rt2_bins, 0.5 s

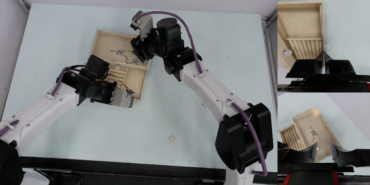R 512 26 124, 52 70 -49, 81 -58 3, 50. L 337 136 50, 12 -36 -93, -97 16 -18, 4. Camera 147 1 753, 28 2 -96, 6 -100 0

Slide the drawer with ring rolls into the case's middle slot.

0 128 128 128 128 127 128 109 131 122 127 128 128 134 255
